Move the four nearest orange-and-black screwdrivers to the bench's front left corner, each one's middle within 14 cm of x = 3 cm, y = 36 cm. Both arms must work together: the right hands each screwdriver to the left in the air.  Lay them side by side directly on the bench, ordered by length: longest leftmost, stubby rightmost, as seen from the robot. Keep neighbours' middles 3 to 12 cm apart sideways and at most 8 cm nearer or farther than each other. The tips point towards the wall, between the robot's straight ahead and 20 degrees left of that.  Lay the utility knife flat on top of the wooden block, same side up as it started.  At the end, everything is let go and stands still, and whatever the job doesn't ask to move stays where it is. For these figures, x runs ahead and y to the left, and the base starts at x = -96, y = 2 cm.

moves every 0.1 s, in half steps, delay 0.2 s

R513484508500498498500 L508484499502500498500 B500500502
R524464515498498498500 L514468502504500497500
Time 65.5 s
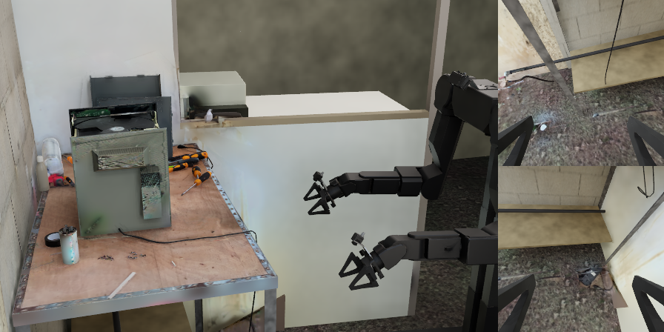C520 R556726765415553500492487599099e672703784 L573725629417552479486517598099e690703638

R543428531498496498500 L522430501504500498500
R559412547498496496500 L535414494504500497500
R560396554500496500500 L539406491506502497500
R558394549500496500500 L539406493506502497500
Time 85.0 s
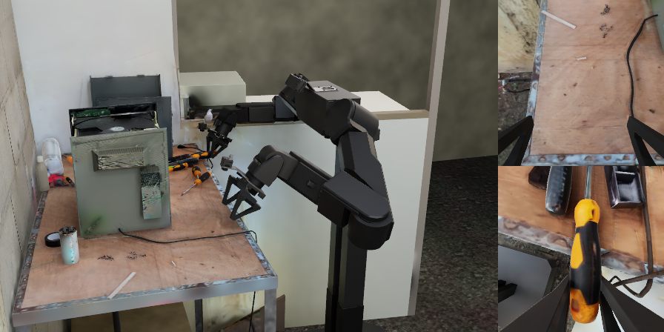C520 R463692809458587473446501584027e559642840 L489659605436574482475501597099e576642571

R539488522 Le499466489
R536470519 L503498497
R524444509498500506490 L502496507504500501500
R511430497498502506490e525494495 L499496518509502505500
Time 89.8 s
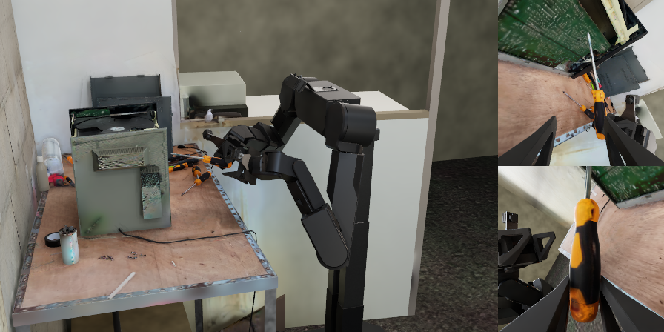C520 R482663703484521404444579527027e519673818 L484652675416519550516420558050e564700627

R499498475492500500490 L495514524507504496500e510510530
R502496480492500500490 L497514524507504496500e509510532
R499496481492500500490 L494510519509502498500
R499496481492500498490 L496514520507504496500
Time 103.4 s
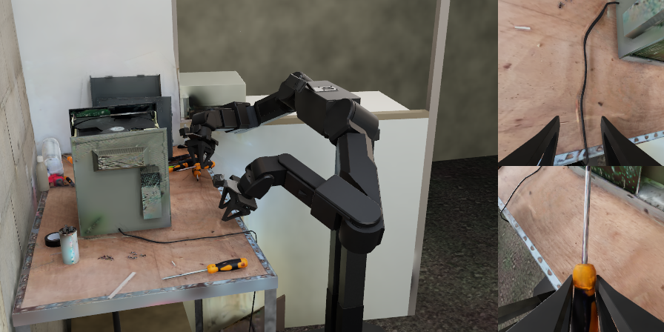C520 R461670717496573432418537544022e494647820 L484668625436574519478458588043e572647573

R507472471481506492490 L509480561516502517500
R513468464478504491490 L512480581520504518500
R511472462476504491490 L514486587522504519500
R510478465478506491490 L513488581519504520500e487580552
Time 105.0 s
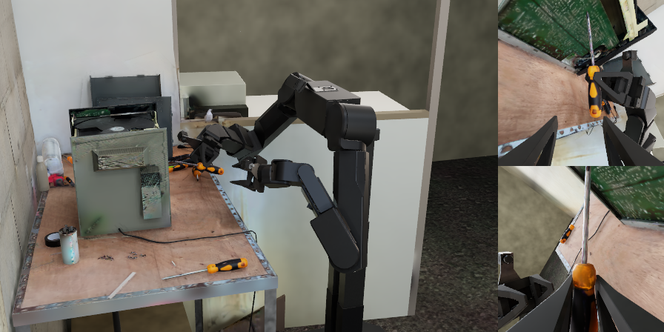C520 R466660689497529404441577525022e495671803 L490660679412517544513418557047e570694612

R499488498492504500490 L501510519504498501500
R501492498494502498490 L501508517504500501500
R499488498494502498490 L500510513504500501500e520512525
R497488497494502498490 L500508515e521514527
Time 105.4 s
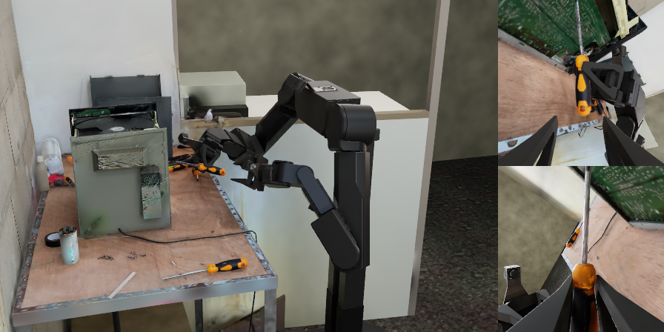C520 R467659686497523403444580521022e497675800 L490660684412512545516416553047e572697618

R499488498494502498490 L500510515504498499500
R499490498492502498490 L499504512503498503500
R498490499494502498490 L500512508
R497492503 L498510506
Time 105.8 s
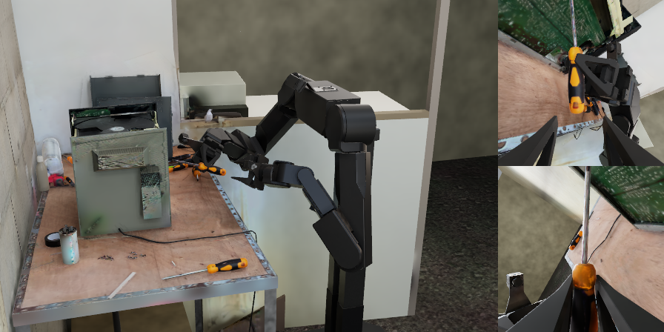C520 R468658684496520402445581519022e497677798 L490660687411508545518415550047e574699622

R494490505 L499506502
R494492505 L498504499
R494492505 L498504499
R496494505 L498504499
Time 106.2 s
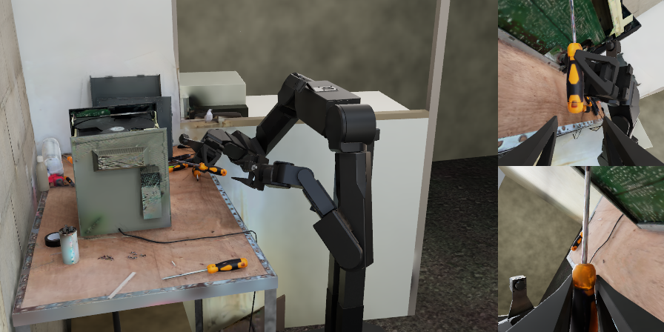C520 R468658684496519402445582518022e497678797 L490660688411508545518415550047e575700623

R497496503 L498504499
R497498503 L500504500
hold
hold
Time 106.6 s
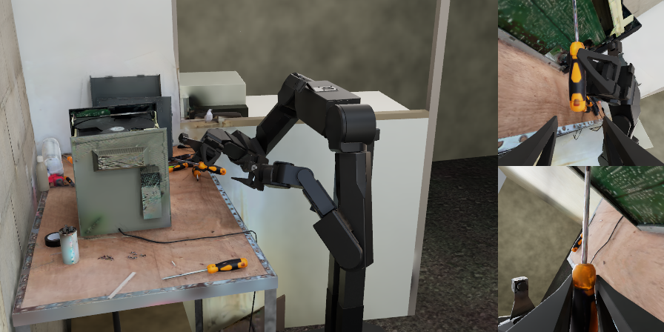C520 R468657684496518402446582517022e497678798 L490661688411508545518415550047e574700624

hold
L472508510
L446514521502500499500
L451508519
L457498512
L459496513
L456494514
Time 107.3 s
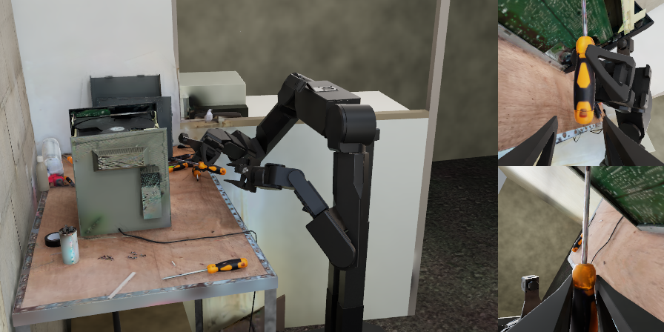C520 R468657684496518402446582517022e497678798 L484664691411509545516414549047e570701628

L463492512
L479492506499502504489e484502512
L489490503499502504489e491502508
L493490496499498502494
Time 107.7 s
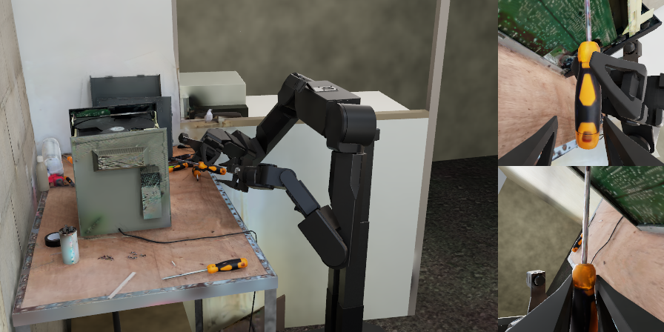C520 R468657684496518402446582517022e497678798 L478665694411509545516415549045e565702630

L495494494
L497492497
L497490497
L497492497501500502464
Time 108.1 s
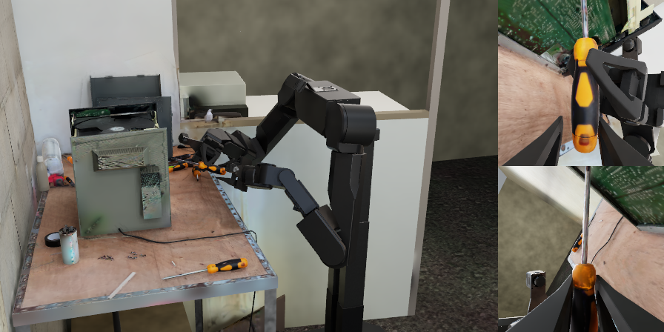C520 R468657684496518402446582517022e497678798 L477665695412509546517415549036e564702631

L497492497501500502464
L496498493500498500476
L498498493500498500476
L497498495500498500476
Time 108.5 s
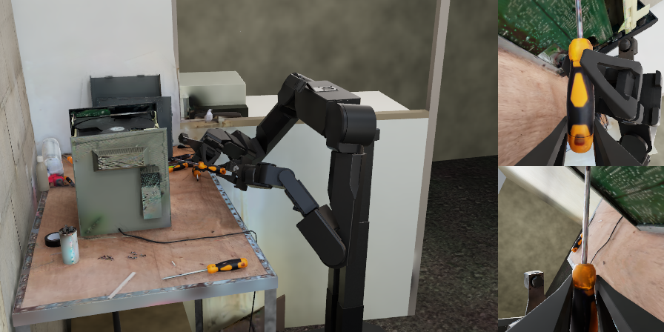C520 R467657684496518402446582518022e497678798 L477664695412508547518415549025e564702632

R500500500500500500514 L497498495
R500500500500500500514 L497498495
R500500500500500500513 L499498496
L504496507
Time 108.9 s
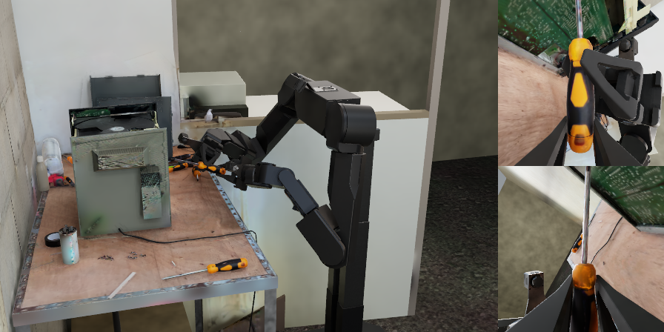C520 R467657684495518402446582518022e497678798 L477664695412508547518415549025e564702632

L504500507
L503500505
L501500502
R501498511
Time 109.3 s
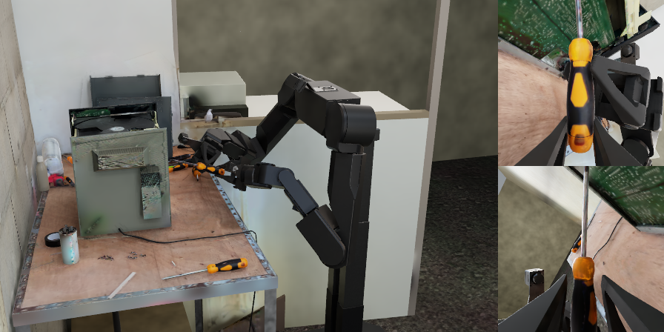C520 R467657684495518402446582518034e497677798 L476664694411508545517415549025e564702631

R501496523
R500494550504500501500 L508498488495500496490
R499496566508500502500 L514498473490500491490
R497498547506502502500 L513486477492500498490
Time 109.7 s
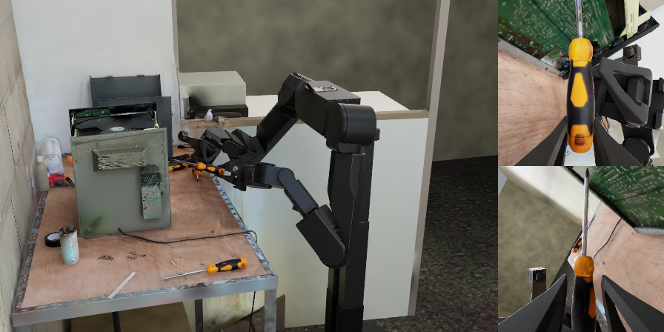C520 R467656687496518402446582518034e498676800 L476664693411510545516415550025e564702631

R492502541512502503500 L520478460488500499490
R490506547518498503500 L529488444483500489490
R479504558521502506500 L531478432479498492490e481470438
R470504560522504509500 L531472436481500492490e476466439
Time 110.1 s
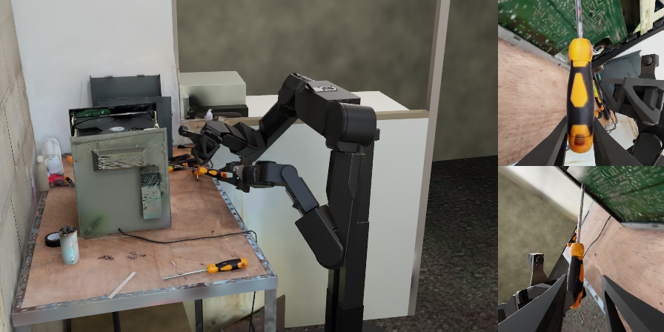C520 R466656696495523403444580522034e501672808 L478665689412519545510416554025e562700627

R470502558524502509500 L533478439483500489490
R466502559524504511500e503458532 L529478429478498491490
R462502560524506509500e506460529 L524488432478502489490
R462504560522506509500 L519496430479500487490e507454433
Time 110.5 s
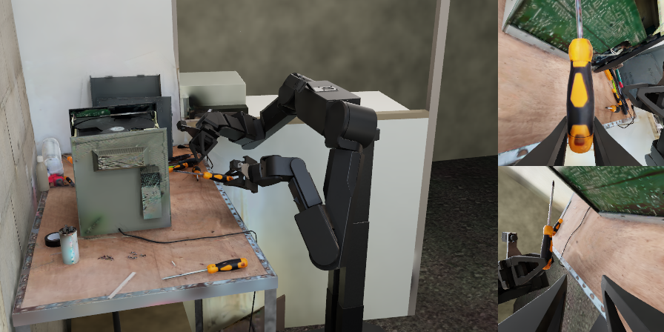C520 R463658708495539408441573534034e502661818 L484664676415535539499424565025e556693614

R460502563524504511500 L513504427479498487490e520458441
R458506565524506509506 L505508426483496489490
R459506561524506509506 L503514420479496486490
R461508561524504509500 L500516416477496485490
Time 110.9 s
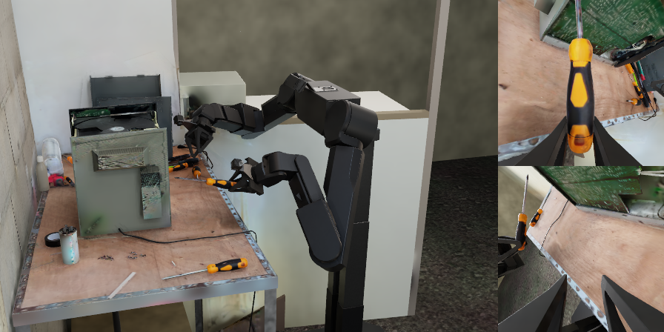C520 R457659722491555417437562547036e503652825 L488665662421551534492437577025e556682599

R474504538515504506500 L496510444486494492490e524480476
R474514540515506505500 L496514443486494490490e527484481
R473522550521502506500 L501522442486498483490
R464530566527504506500 L503532420479494479490
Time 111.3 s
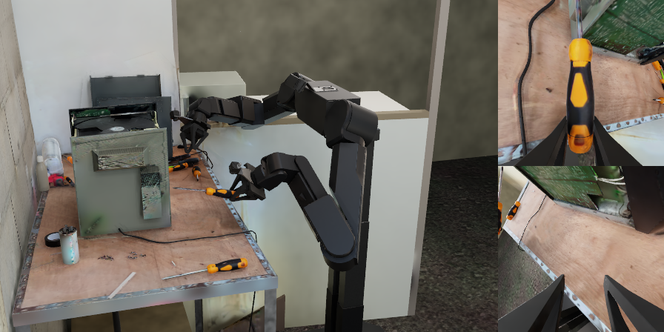C520 R452660732486565425435551556040e505644829 L489666649425561526488448585025e562673588

R473522542518506503500 L502522436485492487490
R477522537515504505500 L498516443487494488490
R476528547521502506500 L502520438484498485490
R468536566525504505500 L499522412478494483490
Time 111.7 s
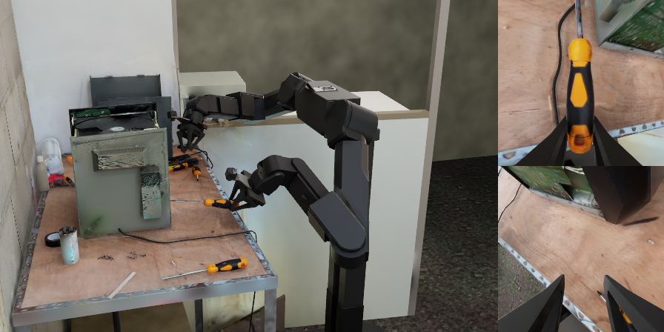C520 R447663741482574435433540563040e506639831 L489671638432571519482459589025e567666583

R477524543516504503500 L498512435484492489490
R477526541516504501500 L498512443486494490490
R475532551522502504500 L500516435483498487490
R468536566525506505500 L503522411478492481490
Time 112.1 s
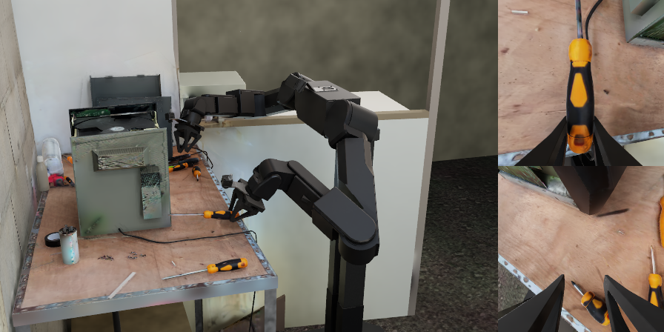C520 R443667749479580444432530568040e508636833 L490674628438578510478470593025e571659578

R478524546518506503500 L502514436485492487490e511448476
R483522537514502502500 L498512449488496490490e506454481
R480524538515500505500 L502516451485498487490
R478524546518504503500 L501516440485494487490
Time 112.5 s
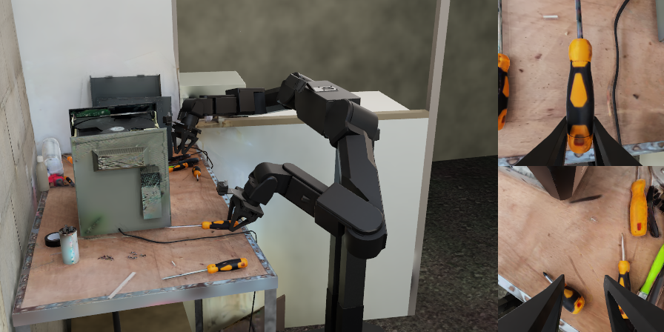C520 R439672759475586456432517571040e508633834 L490676617445584502475482595025e574651574

R482520539516504503500 L500512450488496490490
R486518527510502501500 L502508457490496493490
R489514522508502500500 L504506466492496493490e503470490
R489512522508504502500 L502504471493496496490e501470490
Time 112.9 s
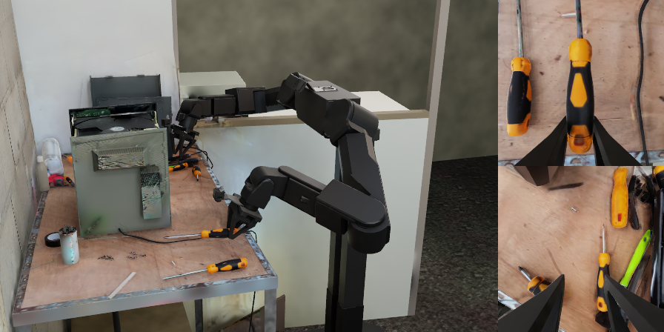C520 R436675765472589464432508573040e509632835 L490679609451587495474491596025e575645572

R490510518508502502500 L502504473493498496490
R492512519508502500500 L502506473495498496490
R491514516508502500500 L503506476495496494490
R491510516508500502500 L504506474493496494490
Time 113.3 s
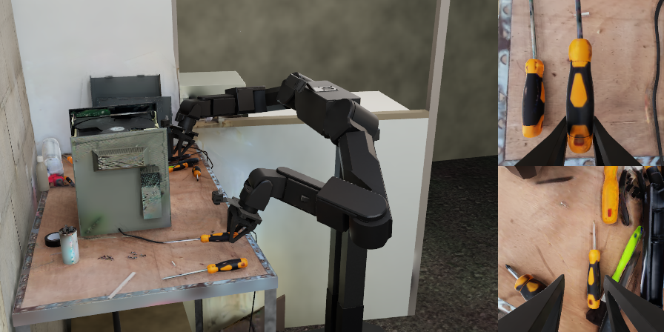C520 R435676768471590468433504574040e509631835 L490680605453588491474496596025e575641571

R492510514e498488501 L500504477495498496490
R494508513 L502502480e502480494
R497506510 L503500484e499482496
R497504503 L501498488
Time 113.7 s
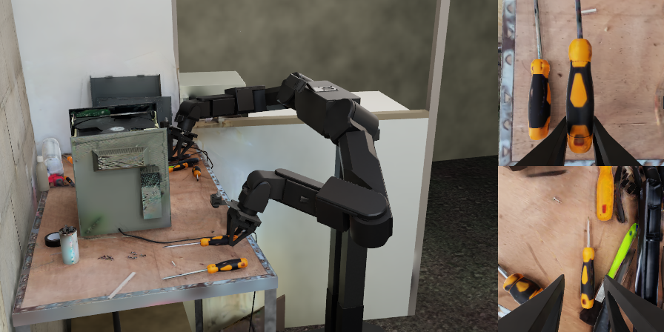C520 R434678771470591471432501574040e509631835 L490681603456589490474498596025e575640570

R498504501 L500500492
R498504501 L500498492
R498504501 L500500494
R498504501 L502500494
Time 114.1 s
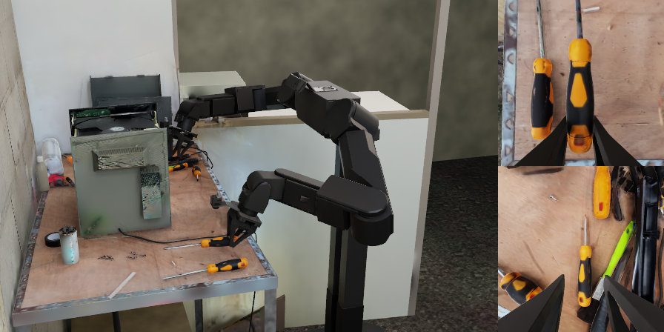C520 R433678771470591472432501574040e509630835 L491681602457589489474499596025e575639570

L500498494
L499498496
hold
hold
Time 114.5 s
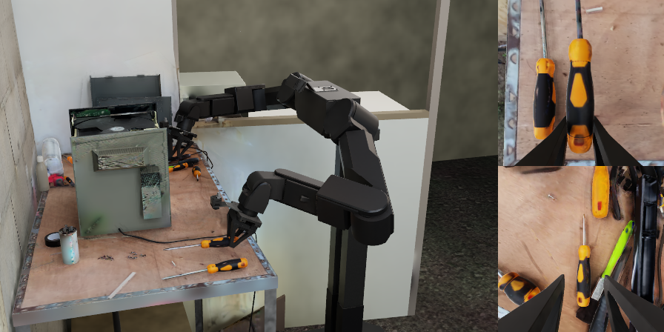C520 R433678772470591472433501574040e508630835 L491681601457589489473499596025e575638570

hold
R491528495 L499522502
R484556491 L499546502
R485570481 L505560504
R488566478 L514566508502500494490
R492552485 L507548512
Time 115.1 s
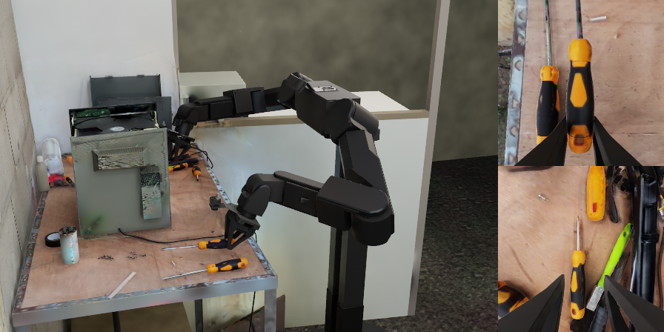C520 R430683771468591473433499574040e507633833 L489683599454588486472500596025e576639570

R495542488 L508540515504502495490
R500524494501500498490 L505526512
R504514495501500498490 L505520510
R505508497501500498495 L505518512
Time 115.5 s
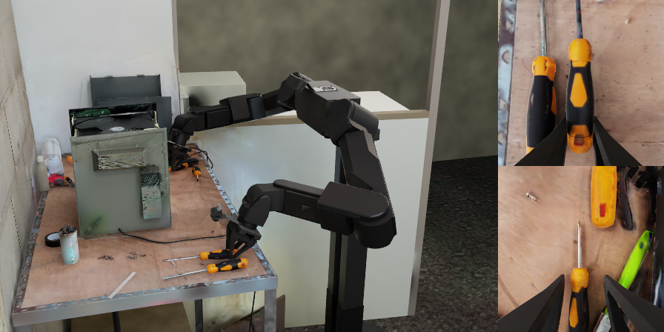C520 R428691769468591473433499574040e504638831 L490689599455588486472501596025e576641570

R506508495 L506518514
R506508495 L506518514
R506508495 L506516514
R506508495499500498470 L503512509502500499516
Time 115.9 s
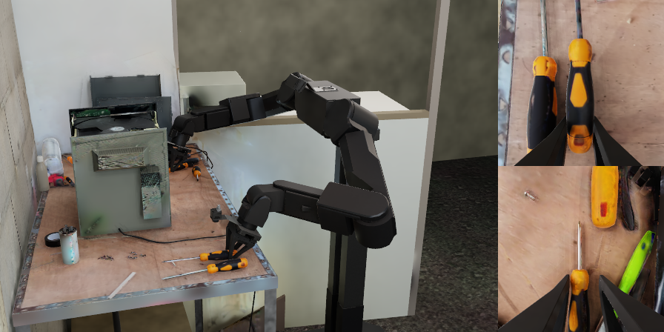C520 R428691769469591473433499574030e504638830 L490689599455588486471501596025e576641571

R505506497499500498470 L503504505501500498516
R502504499500500500483 L503504505501500498514
R502504499500500500483
R504504499501500498483
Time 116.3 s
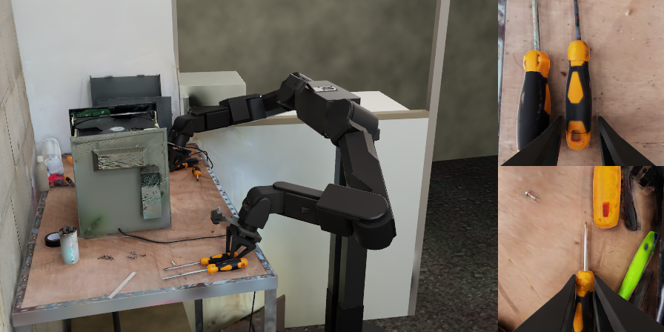C520 R428692768469591473433499574018e504639830 L490691600456589487472500596037e576642571

R502504499
R502504499
R502492499 L499488502
R502482499 L500474500
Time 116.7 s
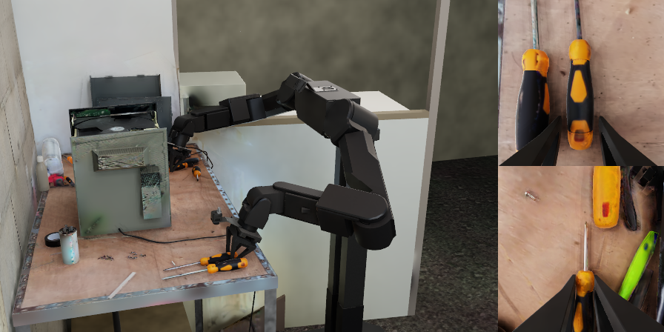C520 R428692768469591473433499574017e504639830 L490692600456589487472500596039e576643571

R501456496 L496448505501502504500
R500430494498500501490 L491418510502502509500
R504418472486498504490 L488422534508502515500
R508412459479500506490 L488432549515502521500
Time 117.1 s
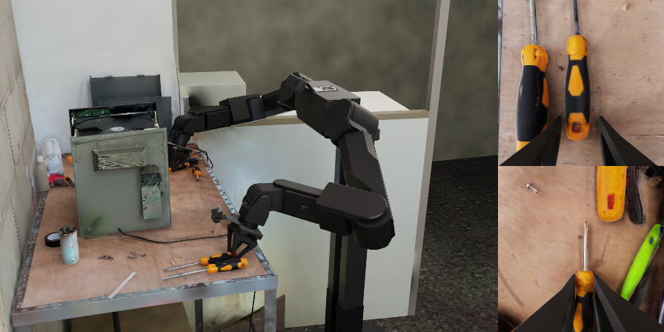C520 R429692769472593475434500575018e504639830 L492690601459590488472500596039e575642571

R507430469484498506490 L494456548514504517500
R512440460482496503490 L494464555514504517500
R516442453479500500490 L497474566518504516500
R521440444477498501490 L497474574520506518500
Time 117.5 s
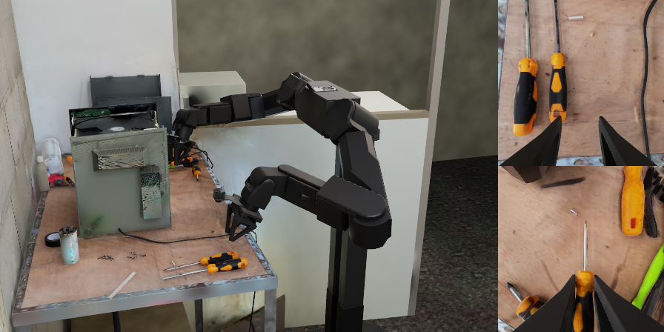C520 R434683760476590464433512573018e504638831 L490678609449586495472489595039e574642571

R526444439475496501490 L497474572520504518500
R528446435473496498490 L499472573522504517500
R529452436475496499490 L499472573522506517500
R529452438475498499490 L500472569520504518500
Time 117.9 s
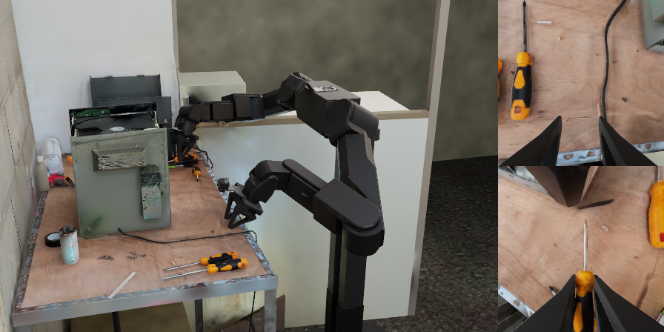C520 R439675750479584451434525571018e504639830 L488674621439579506474474593039e572650574

R531452436474496496490 L500472569520504518500
R530452440475496499490 L500470571520506518500e476564539
R528456435473498498490 L498472570522504519500e476570547
R527462431473496498490 L500478577524504518500
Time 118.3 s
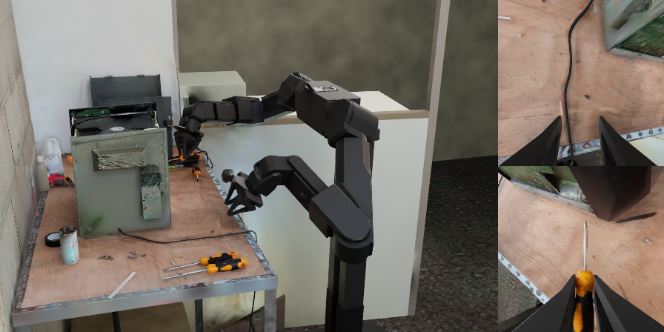C520 R445669738483576437435540565018e503644828 L487669634430570517480459589039e567660579

R523466436475496499490 L502482565518504516500
R521470437474498496490 L502484565518504518505
R519470435474498496490 L502494571522502519505e501580573
R518474441476496497490 L504500570521504514500e506578577
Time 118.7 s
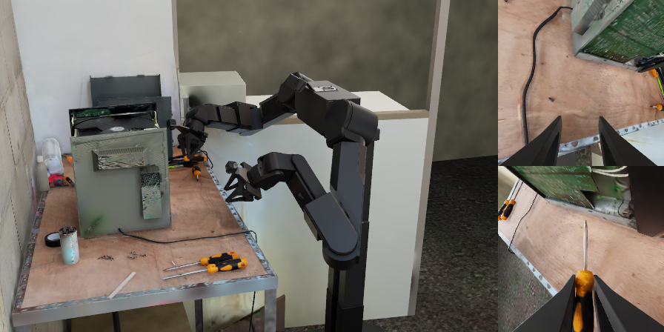C520 R450666726486566427436551558018e501650824 L486664646423559526487446583039e562671587

R520474439474496496490 L504502570523504513500
R519476437474498496490 L498492564520502518500
R518476441476498497490 L504498557519502512500
R520476439475496495490 L500498563521502514500e529556584
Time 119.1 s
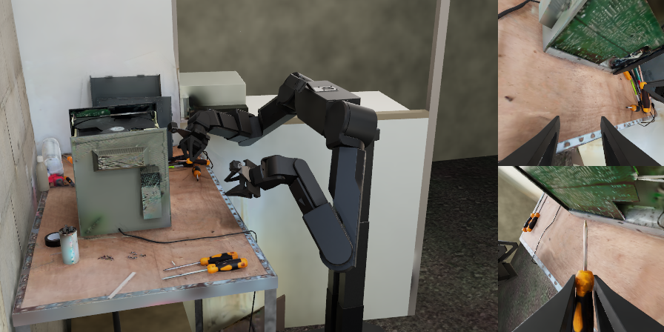C520 R454664713490552415439564547018e499659817 L485664661417543535496433574043e563687603

R521478437475498495490 L498498564520502516500e542556592
R518480441476498495490e499552448 L499510558522502509500
R517482449480496496490e500546452 L493510544516498509500
R511482457482498497490 L494510536512498508500
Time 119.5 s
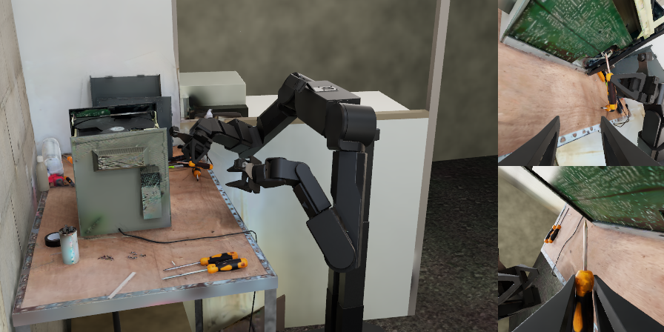C520 R457661702492539408442573536018e498668809 L486661673414527542507424565043e568697617

R501480467484502499490 L497512537512502503500
R501484475487502500490 L498512535510502503500
R502488480490500499490 L496510526508500502500e522512540
R496488486493500502490 L499512518506502500500e519510533
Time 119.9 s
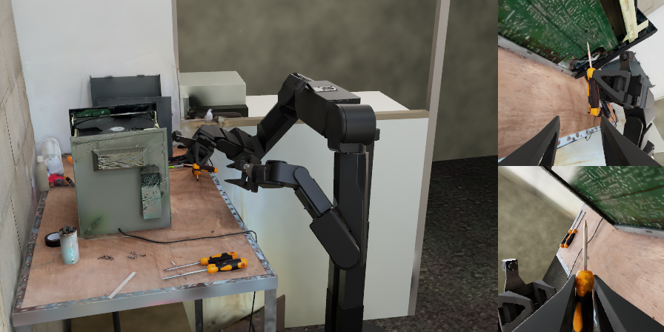C520 R461660691496527404445580524018e498676800 L485661681411515543514419556043e573702629

R493490488494502500490 L497510512
R493492488494502500490 L496510507502498501500
R498492487 L496506513506500502500
R498494487496500501490 L497510516506500500500
